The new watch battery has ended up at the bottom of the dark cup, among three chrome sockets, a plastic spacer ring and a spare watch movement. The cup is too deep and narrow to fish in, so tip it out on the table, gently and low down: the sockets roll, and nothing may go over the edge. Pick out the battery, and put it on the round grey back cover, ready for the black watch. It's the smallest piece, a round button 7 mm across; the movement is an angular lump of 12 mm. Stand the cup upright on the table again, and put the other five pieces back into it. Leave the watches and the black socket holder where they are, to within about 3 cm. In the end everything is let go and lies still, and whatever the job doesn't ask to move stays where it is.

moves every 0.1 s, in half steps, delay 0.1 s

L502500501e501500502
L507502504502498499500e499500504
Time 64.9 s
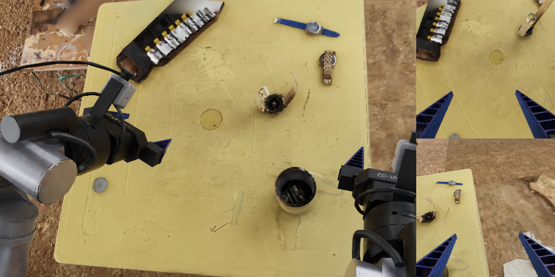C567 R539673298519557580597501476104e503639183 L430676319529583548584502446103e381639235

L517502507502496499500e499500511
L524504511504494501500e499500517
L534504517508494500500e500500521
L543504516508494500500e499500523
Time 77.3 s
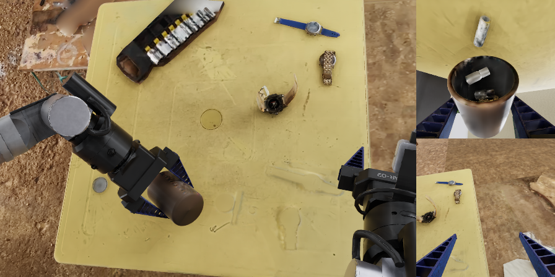C567 R539673298519557580597501476104e503639183 L440700285550577459563500578074e360616277

L511494495494500494490
L510496493494500494490
L508496493496500495490
L505496496
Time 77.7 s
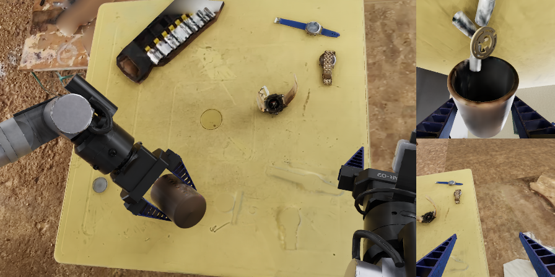C567 R539673298519557580597501476104e503639183 L442700283553573457563500578074e361618277

L505496496497500497490
L509494495496500495490
L509496495496500495490
L508496493496500495490
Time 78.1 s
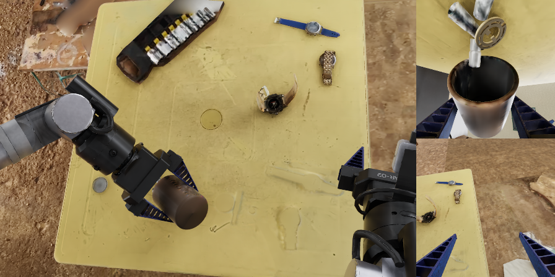C567 R539673298519557580597501476104e503639183 L443699283555571455563500578074e362619276

L506496494496500495490
L506496494494502494490
L506496494494500494490
L510494497496500495490
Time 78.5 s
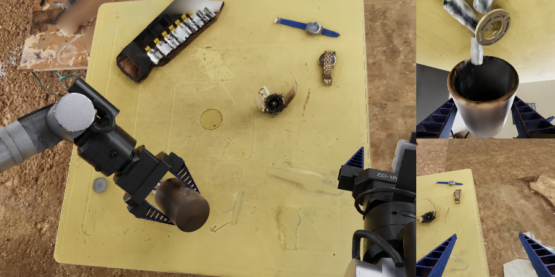C567 R539673298519557580597501476104e503639183 L444699281557567453563501578074e363620276

L509494495496500495490
L507496496
L504496499
L502496499
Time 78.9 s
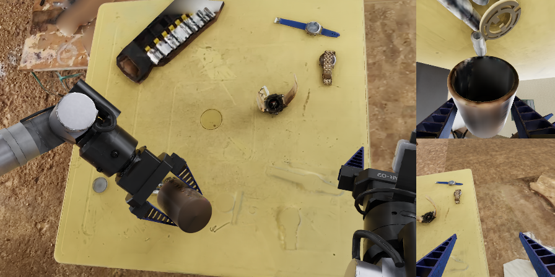C567 R539673298519557580597501476104e503639183 L445699281559565452563501578074e364621275

L502496499
L502496499
L502496499
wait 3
L499488509515506502490
L495478518530512503490
L493480519537514503490
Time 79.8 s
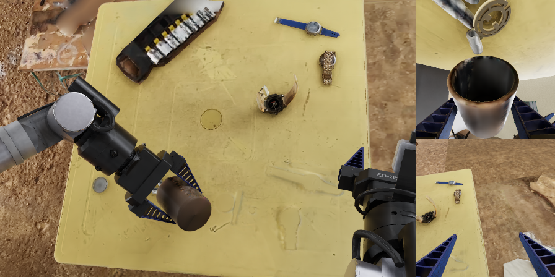C567 R539673298519557580597501476104e503639183 L445697282557569455565495576074e362619276

L495490518535514504490
L493498519535514504490
L492500523535512504490
L492502523533512507490
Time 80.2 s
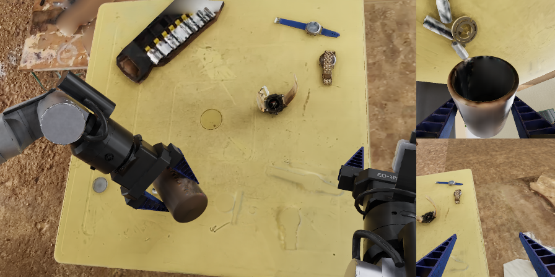C567 R539673298519557580597501476104e503639183 L443695288551581471573478565074e357614277

L492504523533512505490
L496502514521508502490
L493504512520508502490
L492508521526510504490
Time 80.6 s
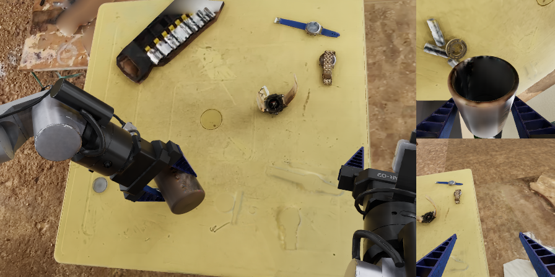C567 R539673298519557580597501476104e503639183 L442696293547587484578468554074e354612277

L495506516520508504490
L496500514520508502490
L492494523526508503490
L493494517521508502490
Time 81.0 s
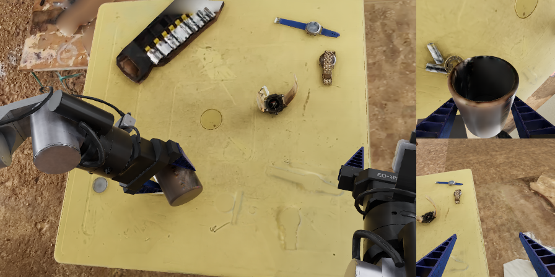C567 R539673298519557580597501476104e503639183 L441696297543590497582462543074e353611276

L495492516522508504490
L492490521525508505490
L495490518521508502490
L493492519522508504490
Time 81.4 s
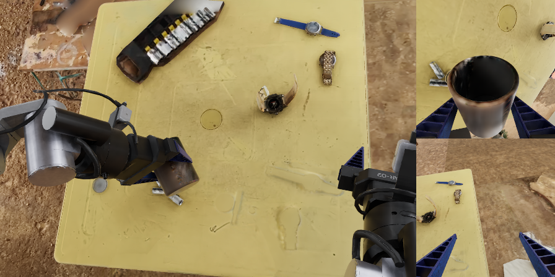C567 R539673298519557580597501476104e503639183 L439694302541590511585457530074e351609275

L492492523526510503490
L493492519521508502490
L491496517522508504490
L492494523526510504490
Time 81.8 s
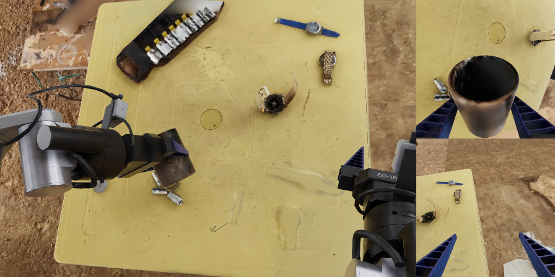C567 R539673298519557580597501476104e503639183 L438693307540588524588455517074e349609273

L495496518522508504490
L497496518521508502490
L494496521524510503490
L493498517520508502490
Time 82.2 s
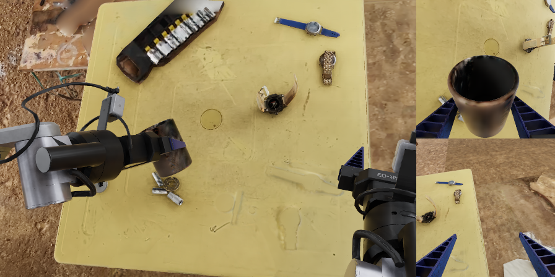C567 R539673298519557580597501476104e503639183 L436691313540584537590456503074e348610271

L495498518521508502490
L494500523528510504490
L495502516522508504490
L492506515520508504490
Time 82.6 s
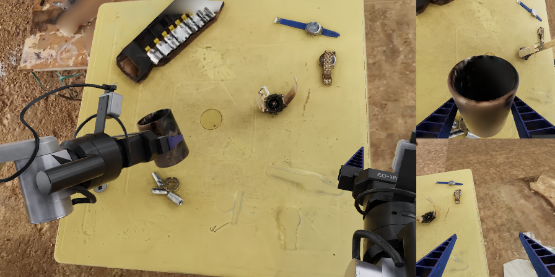C567 R539673298519557580597501476104e503639183 L435691318541577549591459489074e347612267

L491502526528510504490
L492506515520508502490
L490508516520506504490
L492504528528510504490
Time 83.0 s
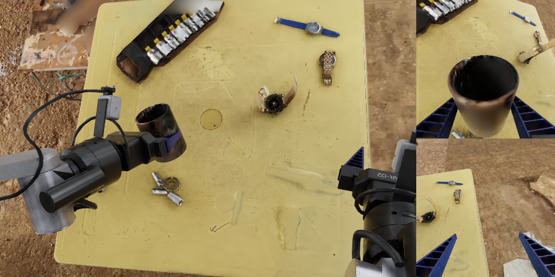C567 R539673298519557580597501476104e503639183 L434691322542569559590464477074e347614262

L493508517520508502490
L489510518522506504490
L492508523528510504490
L490514514518506505490
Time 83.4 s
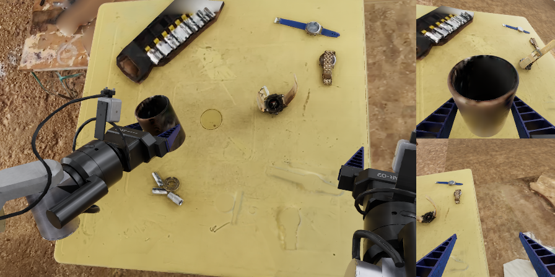C567 R539673298519557580597501476104e503639183 L433691327546557568589472464074e348618256

L488514516520506504490
L493510519526508503490
L487518512520506504490
L489516512518506505490
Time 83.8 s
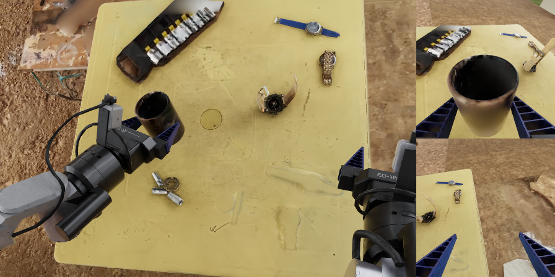C567 R539673298519557580597501476104e503639183 L432693330549546574587481455074e352624246

L490516514520506504490
L490516514518504503490
L485516507507500502490
L485514505504498501490
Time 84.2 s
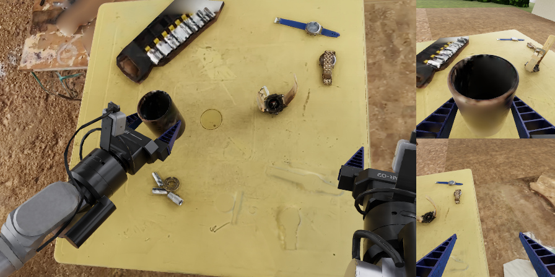C567 R539673298519557580597501476104e503639183 L432695333552537577585489448074e361631235

L494512506509502501490
L497514503511504501490e449474585
L501512502514510504490e462478574
L505516496509508503490
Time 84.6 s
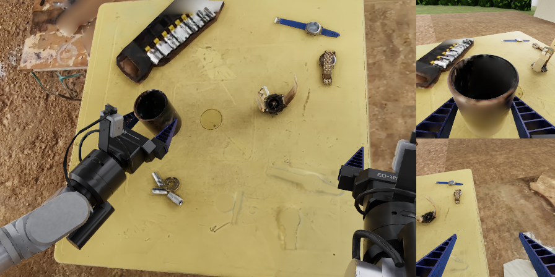C567 R539673298519557580597501476104e503639183 L430697335551533580585493448074e359630240

L502512499507504502490
L499510502507504502490
L499510502507504502490
L499510502505504503490
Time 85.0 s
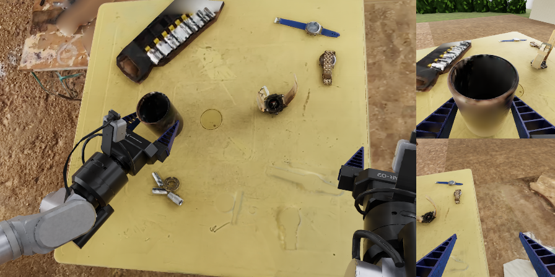C567 R539673298519557580597501476104e503639183 L430699335553529580584496445074e359629246

L501510502505502503490
L499508502507502502490
L502506499
L500508500
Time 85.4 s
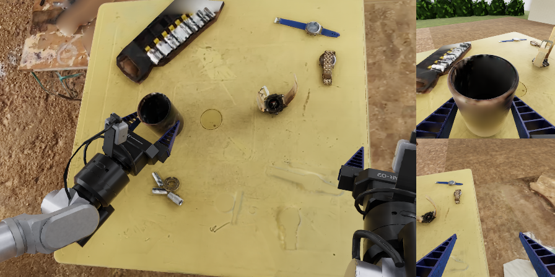C567 R539673298519557580597501476104e503639183 L430700335554526580583499444074e360630249

L500508500
L501508498
L501508498
L502510499
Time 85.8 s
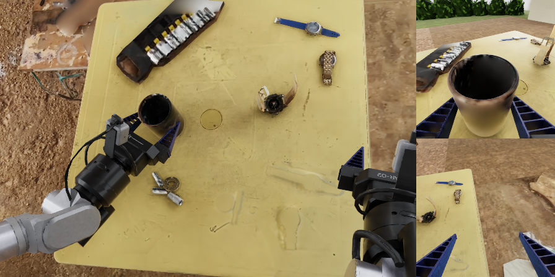C567 R539673298519557580597501476104e503639183 L430702336554526580583500444074e361630250

L502506499
hold
hold
hold
